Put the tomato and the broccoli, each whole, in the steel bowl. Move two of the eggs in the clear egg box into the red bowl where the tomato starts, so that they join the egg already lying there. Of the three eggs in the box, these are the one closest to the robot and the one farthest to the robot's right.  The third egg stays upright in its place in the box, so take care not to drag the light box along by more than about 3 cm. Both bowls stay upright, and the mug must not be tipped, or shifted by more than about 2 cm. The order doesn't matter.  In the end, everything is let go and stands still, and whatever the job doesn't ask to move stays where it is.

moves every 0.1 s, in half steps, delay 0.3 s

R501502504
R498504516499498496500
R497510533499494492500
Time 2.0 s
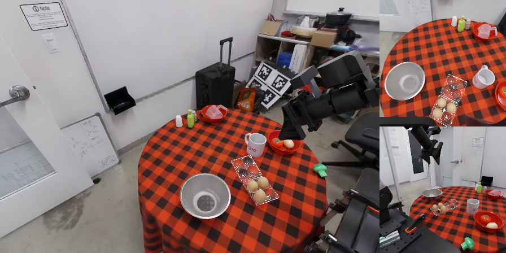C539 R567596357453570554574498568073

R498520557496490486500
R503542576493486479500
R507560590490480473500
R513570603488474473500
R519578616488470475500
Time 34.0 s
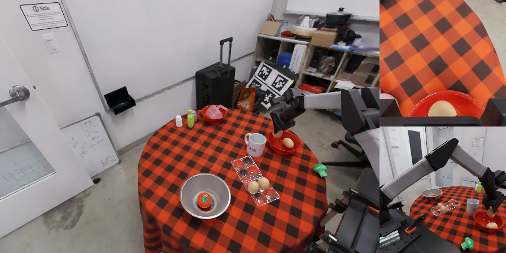C539 R608668439487586549594495533037

R507562479488500500490
R505554481490500501490
R504534487
R501510496
hold
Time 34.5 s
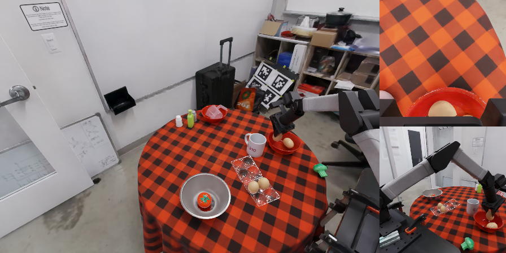C539 R609673437487588546594496533037

R497500496
hold
hold
hold
hold
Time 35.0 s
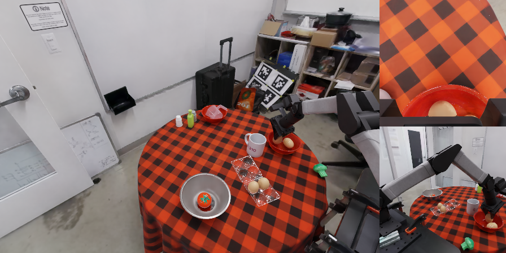C539 R610676436487588545594497533037

R498496502
R498496502
R498496502
R498496502
R498496502502500500539
R498494502502500500539
R500472502500500500536
R501450504500500498515
R507428495500502500500
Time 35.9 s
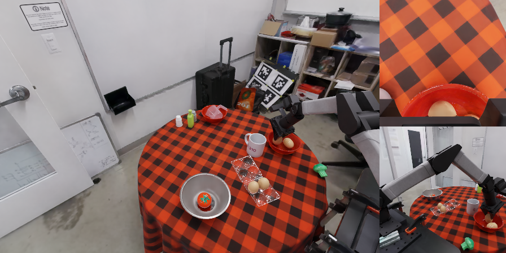C539 R610677436487588545594497533049

R514402500508504499500
R530394485510508499500
R545402465508510499500
R541432476508510499500
R546456467504512497500
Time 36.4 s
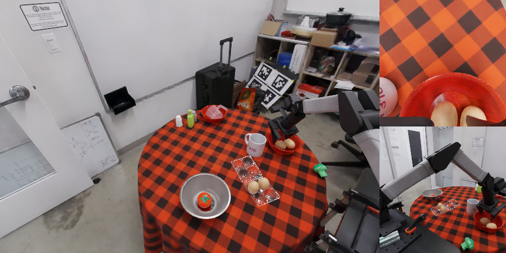C539 R610674430487591539594499533075

R546470453500512498500
R537470460500510498500
R542462470504512497500
R548456469505512495500
R556458453503514495500
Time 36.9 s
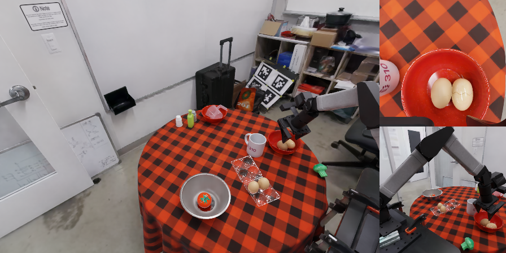C539 R617668420489592538596499529075

R559462451501516496500
R561468449501518496500
R561474447501518494500
R559480447501516494500
R559484447499516494500
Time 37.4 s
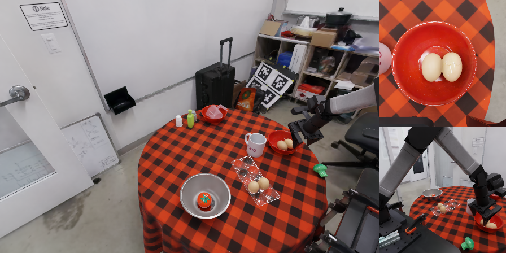C539 R626666408492593535598500522075

R559496449499516494500
R557504451501514494500
R549524460501512492500
R538532472501510492500
R526522486501506494500
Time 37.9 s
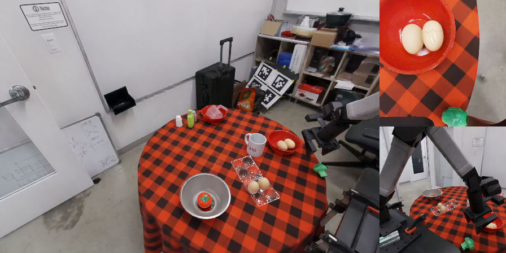C539 R636668395496595531599501512075

R519530491499504494500
R515538494497504496500
R513548492495504497500
R510548484493504497500
R510538484493502497500
